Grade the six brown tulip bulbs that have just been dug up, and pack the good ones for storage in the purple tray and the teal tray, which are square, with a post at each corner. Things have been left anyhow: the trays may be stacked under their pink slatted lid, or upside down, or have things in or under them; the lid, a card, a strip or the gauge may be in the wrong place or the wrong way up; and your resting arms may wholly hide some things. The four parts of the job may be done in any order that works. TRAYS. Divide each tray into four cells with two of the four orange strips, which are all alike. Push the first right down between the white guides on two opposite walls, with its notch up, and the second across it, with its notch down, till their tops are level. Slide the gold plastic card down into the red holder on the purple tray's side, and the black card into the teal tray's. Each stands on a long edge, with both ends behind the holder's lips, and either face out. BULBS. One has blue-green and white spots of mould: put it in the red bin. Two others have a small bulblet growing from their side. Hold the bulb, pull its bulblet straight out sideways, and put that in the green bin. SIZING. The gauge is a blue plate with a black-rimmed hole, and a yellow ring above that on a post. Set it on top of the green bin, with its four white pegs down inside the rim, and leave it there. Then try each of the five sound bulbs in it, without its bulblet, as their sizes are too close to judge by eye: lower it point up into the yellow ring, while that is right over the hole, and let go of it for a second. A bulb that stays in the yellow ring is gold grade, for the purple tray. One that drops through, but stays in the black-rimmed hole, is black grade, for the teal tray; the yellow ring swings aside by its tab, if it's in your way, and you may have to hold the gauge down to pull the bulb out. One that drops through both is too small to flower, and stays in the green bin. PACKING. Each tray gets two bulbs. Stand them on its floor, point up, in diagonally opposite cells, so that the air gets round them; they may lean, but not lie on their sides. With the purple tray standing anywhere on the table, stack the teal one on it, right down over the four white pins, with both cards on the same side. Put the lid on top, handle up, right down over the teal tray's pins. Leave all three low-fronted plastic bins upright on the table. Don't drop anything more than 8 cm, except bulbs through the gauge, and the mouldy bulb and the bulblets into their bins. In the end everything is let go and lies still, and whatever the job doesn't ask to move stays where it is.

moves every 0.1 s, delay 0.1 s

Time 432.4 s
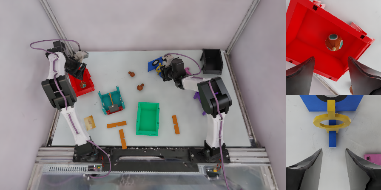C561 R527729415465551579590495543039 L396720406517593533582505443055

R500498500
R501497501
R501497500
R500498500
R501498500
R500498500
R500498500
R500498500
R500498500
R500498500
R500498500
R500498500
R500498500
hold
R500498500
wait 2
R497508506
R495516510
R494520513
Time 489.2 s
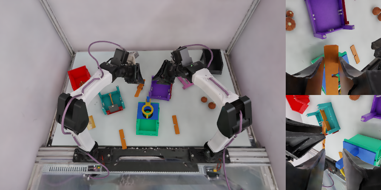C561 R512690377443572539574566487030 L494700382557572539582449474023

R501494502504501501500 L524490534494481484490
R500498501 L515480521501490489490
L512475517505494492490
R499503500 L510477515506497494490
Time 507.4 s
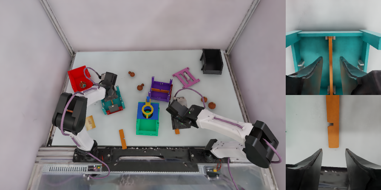C561 R542730327504592539599493507039 L442738377478585548594505535027

hold
hold
R501501498
R501501498
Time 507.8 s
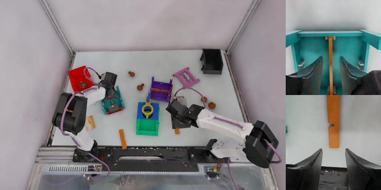C561 R542729328504592539599493507039 L442738377478585548594505535027

R500501499
hold
hold
hold
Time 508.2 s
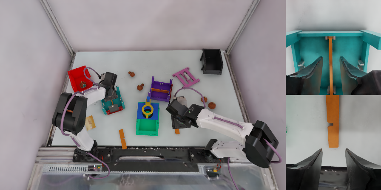C561 R542729327504592539599492507039 L442738377478585548594505535027

hold
hold
hold
L500500500501500501472
L500500500501500501472
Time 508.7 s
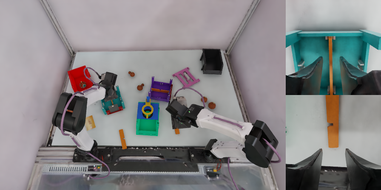C561 R542729327504592538599492507039 L442738377478585548594505535022

L500500500500500501483
hold
hold
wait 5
L499495502
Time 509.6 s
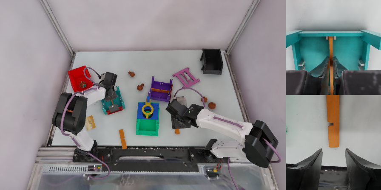C561 R542729327504592538599492507039 L442738377478585547594505535004

L499489503
L499483503
L500477503
L501472504
L501469505
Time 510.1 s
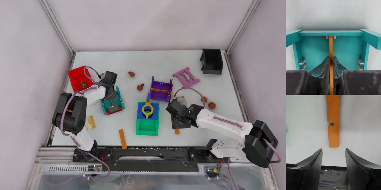C561 R542729327504592538599492508039 L442737376477586545593507535004

L501472505503500499496
L501475505504500498496
L502479505505500498496
L503480506505500498496
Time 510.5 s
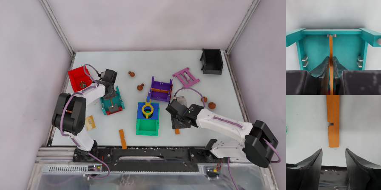C561 R542729327504592538599492508039 L441735376476587544593508535004

L504481506505501498496
L503481507505500498496
L503482507505500498496
L503487507504500498496
